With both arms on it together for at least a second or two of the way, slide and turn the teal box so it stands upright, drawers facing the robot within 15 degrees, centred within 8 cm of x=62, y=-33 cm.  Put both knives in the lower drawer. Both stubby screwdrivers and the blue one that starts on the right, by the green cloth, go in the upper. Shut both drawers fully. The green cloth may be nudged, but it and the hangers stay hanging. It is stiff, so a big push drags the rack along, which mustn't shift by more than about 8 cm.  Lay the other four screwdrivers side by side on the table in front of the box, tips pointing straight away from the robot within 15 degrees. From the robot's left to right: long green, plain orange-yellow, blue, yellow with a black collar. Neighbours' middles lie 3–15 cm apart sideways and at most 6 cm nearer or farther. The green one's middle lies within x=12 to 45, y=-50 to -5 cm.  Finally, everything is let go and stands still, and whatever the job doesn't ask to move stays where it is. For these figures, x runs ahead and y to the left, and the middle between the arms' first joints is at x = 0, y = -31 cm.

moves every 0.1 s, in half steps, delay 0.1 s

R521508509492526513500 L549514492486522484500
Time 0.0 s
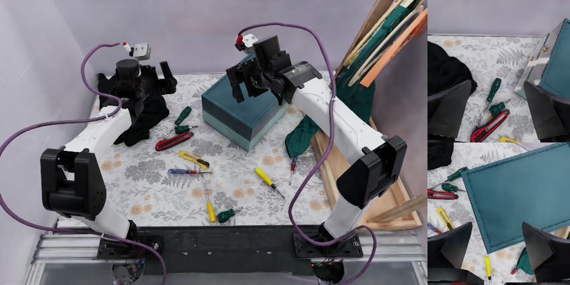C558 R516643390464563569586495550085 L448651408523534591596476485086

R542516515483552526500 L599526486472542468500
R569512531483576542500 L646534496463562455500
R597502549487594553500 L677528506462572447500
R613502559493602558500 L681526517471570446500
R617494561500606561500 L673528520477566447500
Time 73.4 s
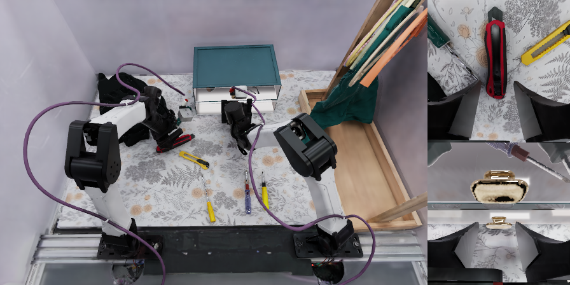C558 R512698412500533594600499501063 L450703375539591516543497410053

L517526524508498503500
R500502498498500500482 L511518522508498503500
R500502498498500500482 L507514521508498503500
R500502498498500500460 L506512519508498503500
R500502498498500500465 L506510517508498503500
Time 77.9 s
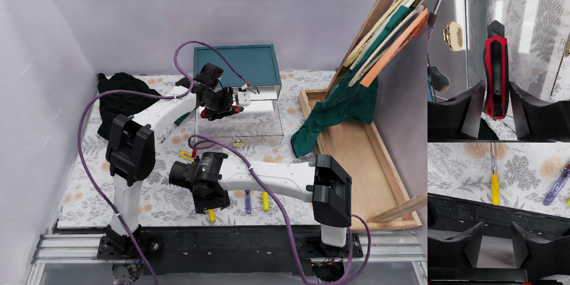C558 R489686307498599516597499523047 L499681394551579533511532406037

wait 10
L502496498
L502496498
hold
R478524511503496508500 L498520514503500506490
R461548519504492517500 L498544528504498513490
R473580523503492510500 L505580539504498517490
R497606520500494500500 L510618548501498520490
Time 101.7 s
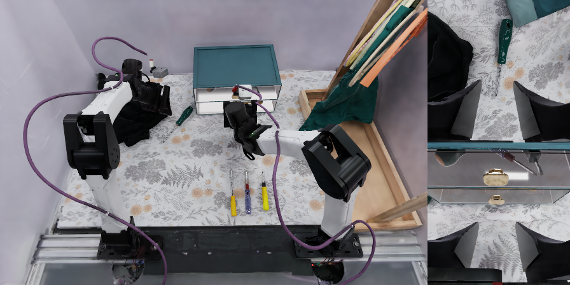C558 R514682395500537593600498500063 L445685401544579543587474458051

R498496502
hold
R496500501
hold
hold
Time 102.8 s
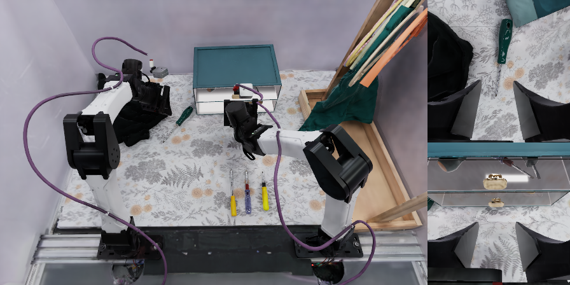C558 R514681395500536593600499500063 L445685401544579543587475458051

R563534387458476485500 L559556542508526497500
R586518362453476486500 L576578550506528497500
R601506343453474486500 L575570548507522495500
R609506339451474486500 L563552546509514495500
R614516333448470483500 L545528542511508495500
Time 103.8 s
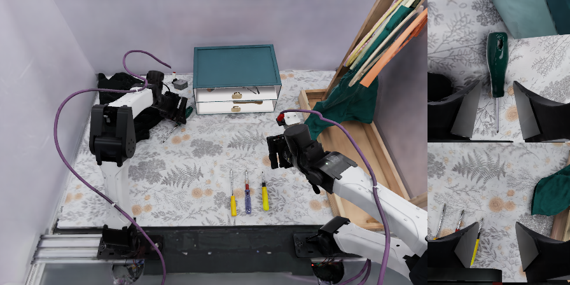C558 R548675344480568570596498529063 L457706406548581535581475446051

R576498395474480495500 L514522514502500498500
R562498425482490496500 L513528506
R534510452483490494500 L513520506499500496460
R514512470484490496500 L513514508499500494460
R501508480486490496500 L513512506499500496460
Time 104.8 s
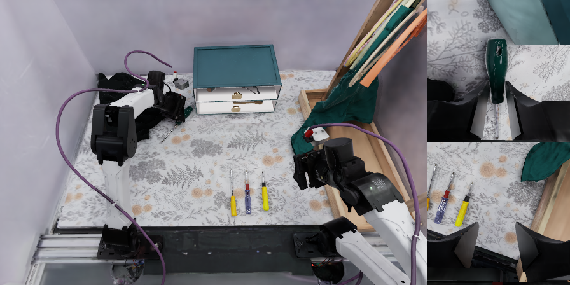C558 R560674330477574564594499535063 L457707408548580536580476446025

R498494502 L511508505
R500496502 L511508505
L510508503
L510508501
L506508499
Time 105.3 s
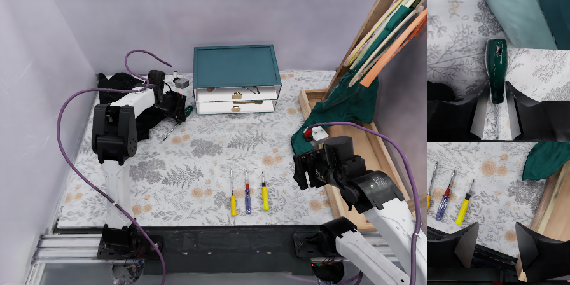C558 R559673330476574563593499536063 L458707409549579536580475446025

L506508497
L504508497
L504508497
L502508496
L503508494
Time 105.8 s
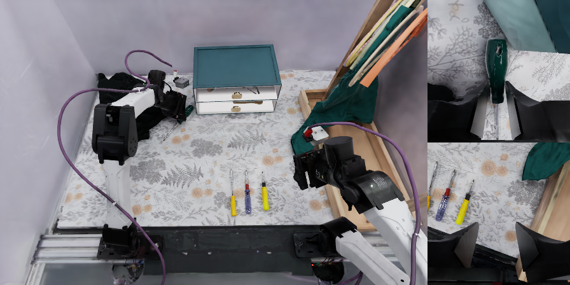C558 R559673330476574563593499536063 L458707409550579537580474446025

L503508494
L501478490
L502448486
L501436464496500501490
L497424443492500501490
L488396422501504508490
L482370403510508513490
L486356385527528526490
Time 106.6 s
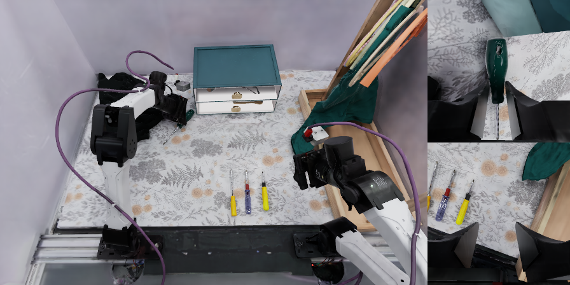C558 R559673330476574563593499536063 L459704398549582529580471447025

L492356374542546538490
L506394358544568550490
L516436347541582558490
L518468345536592563490
L512482346532596565490
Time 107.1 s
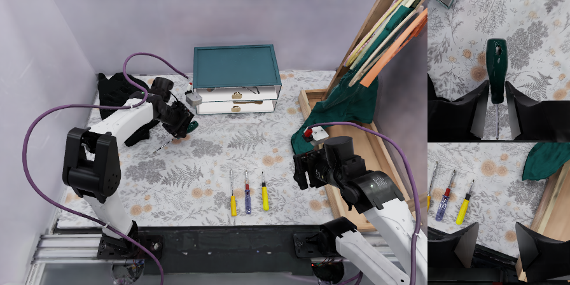C558 R559673330476574563593499536063 L466688371542587527555499417025

L508482356532600563490
L507474364533604559490
L509474380532608552490
L510476392528610550490
L513478411524612547490
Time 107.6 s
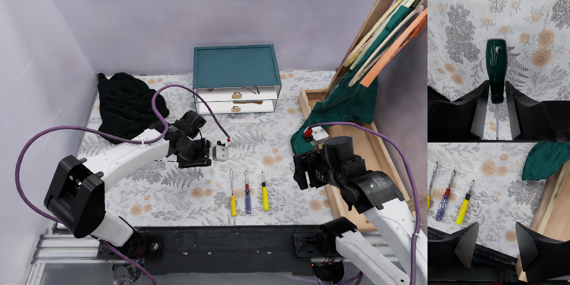C558 R559673330476574563593499536063 L476688342529594516488520403025

L516478423522614547490
L521476434519616543490
L524472441515618540490
L527474447512620536490
L527476449508620535490
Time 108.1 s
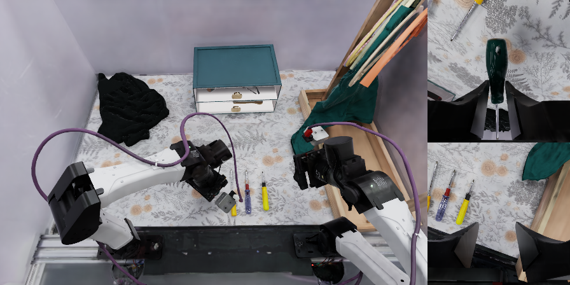C558 R559673330476574563593499536063 L486688326516599506424516437025

L524480451504612531490
L524480453501604526490
L512482467501580520490
L501484476502560516490
L487482488502536512490
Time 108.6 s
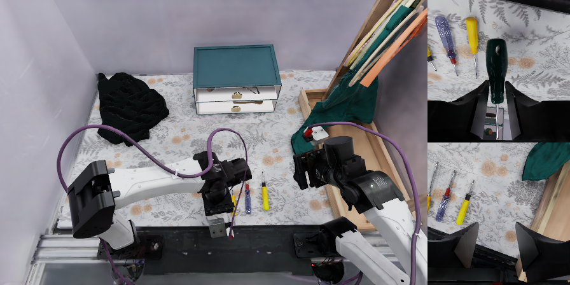C558 R559673331476574563593499536063 L493689317505600499401505489025

L482480498503522508490
L481476504503512506490
L481476506503508504490
L481476506503506504490
L481476506503506504490
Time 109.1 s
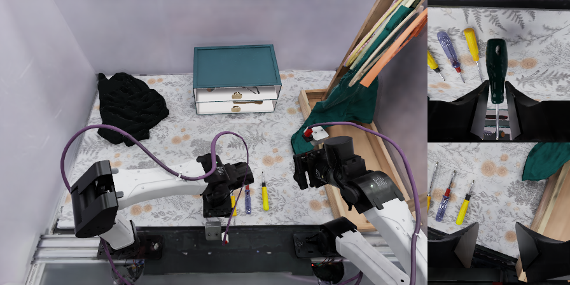C558 R559673331476574563593499536063 L494690316503600498400503497025

L483478506503504504490
L485480506
L489484505
L494488503
L498492504
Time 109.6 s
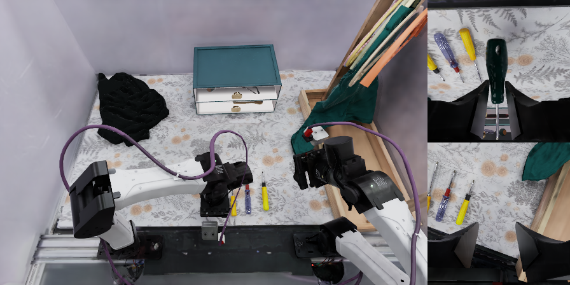C558 R559673331476574563593499536063 L492687316500600499400500500025

hold
hold
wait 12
L513526508503500492490
L523552513506498487490
L513574510505500493490
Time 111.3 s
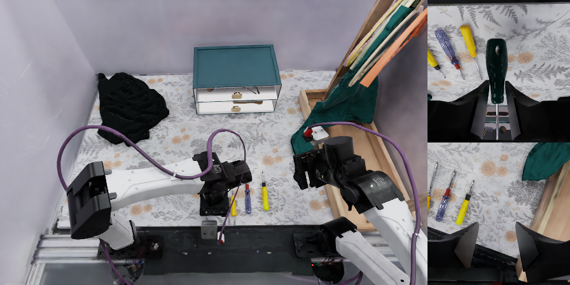C558 R559673331476574563593499536063 L493688317504600501400504499025

L494584503502500500490
L491574505
L491564509
L493554511
L495550511
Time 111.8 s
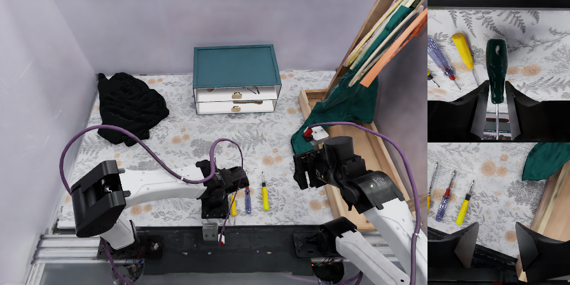C558 R559673331476574563593499536063 L492699319505600501400505497025

L491550507497502506490
L488554502497502508490
L482556498495502509490
L479554493495504509490
L479546487495504509490
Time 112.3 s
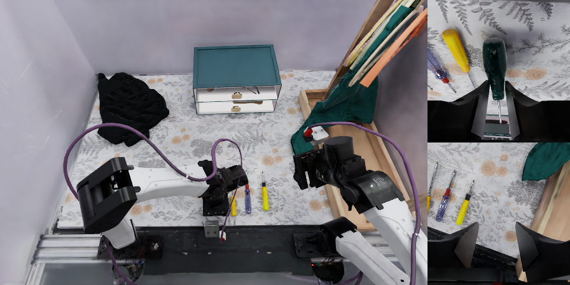C558 R559673331476574563593499536063 L493703322505600503400505496024

L478544483493506509490
L476538481493506511518
L476536479493506511518
L465530473490506517517
L460520469488506519500
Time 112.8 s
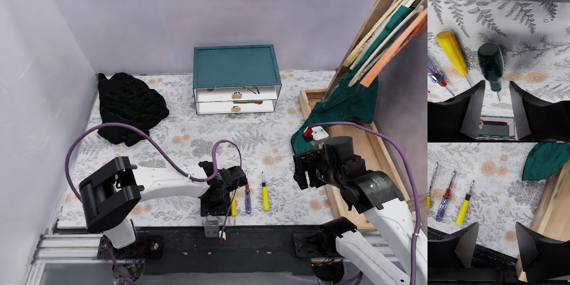C558 R559673331476574563593499536063 L492706322504600503400504496041

L456484468487506521500
L452452466487506521500
L457410470490506517500
L467376476493506507500
L472368482496506501500
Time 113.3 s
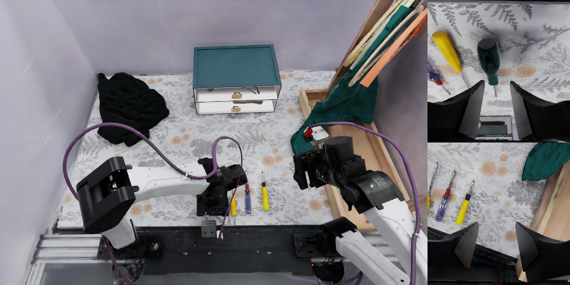C558 R559673331476574563593499536063 L490696321500600501400500496041

L468380484496506499500
L462424483495506505500
L462462485493504509500
L468492482493504511500
L476502485493504511500
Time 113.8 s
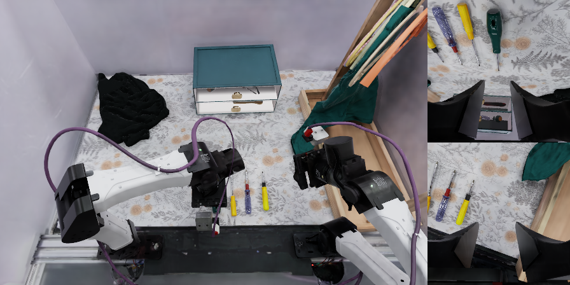C558 R559673331476574563593499536063 L488679321504600503400504497041

L482502486493504507500
L485502488495504505500
L487502488495504505500
L487502488495504505500
L489502489495504505500
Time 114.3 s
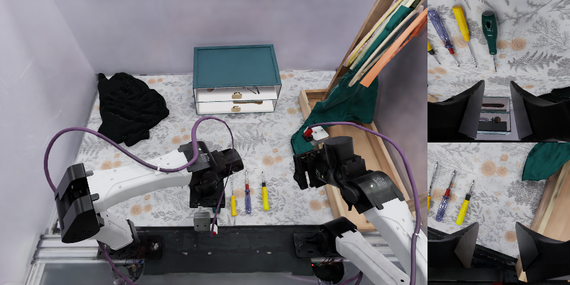C558 R559673331476574563593499536063 L487679320502600502400502497041

L491500491496504503500
L495500493
L499500496
hold
hold
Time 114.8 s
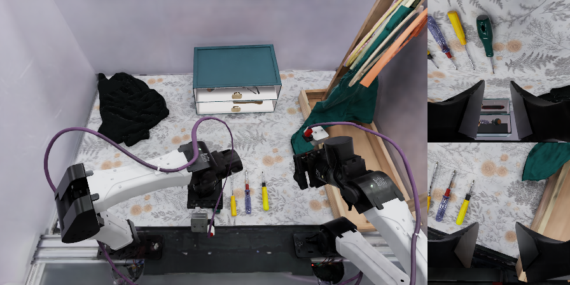C558 R559673331476574563593499536063 L486679320500600500400500499041

hold
hold
hold
hold
hold
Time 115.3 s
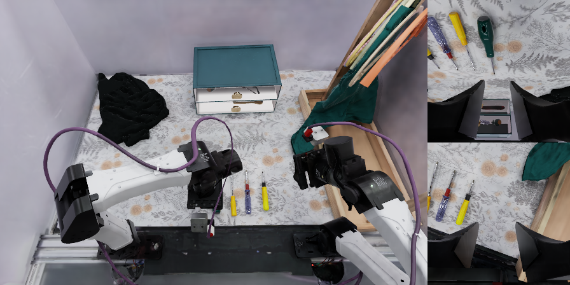C558 R559673331476574563593499536063 L486679319501600500400501499041

hold
hold
hold
hold
hold
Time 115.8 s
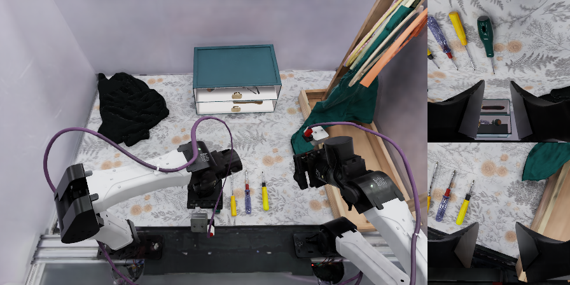C558 R559673331476574563593499536063 L486679319501600500400501499041

hold
hold
hold
hold
hold
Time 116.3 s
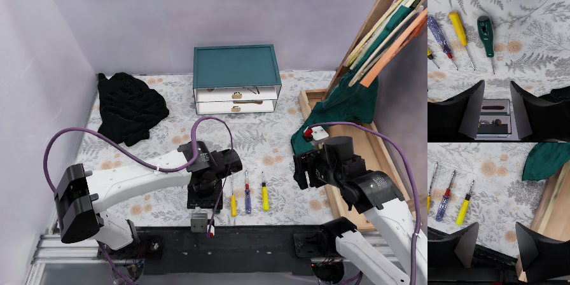C558 R559673331476574563593499536063 L486679319501600500400501499041

done
